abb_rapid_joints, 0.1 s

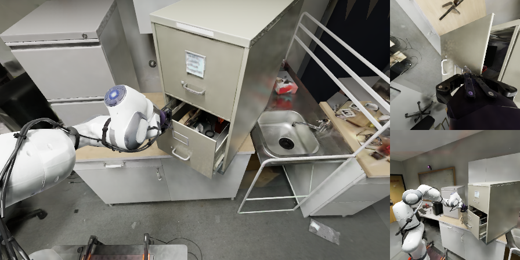R joints -44 -10 23 -134 -9 156 110, 566 -226 394, 44 -30 -85, 71 -46 53, 0. Camera 8 -340 1006, 66 1 -75, 0 -100 0
MoveAbsJ [-43.9,-10.1,22.8,-133.8,-9.0,155.8,110.1], vmax, fine, tool0;
g_MoveTo 0.2;

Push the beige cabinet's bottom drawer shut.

MoveAbsJ [-46.8,1.6,23.3,-123.7,-20.8,161.9,117.0], vmax, fine, tool0;
g_MoveTo 0.0;
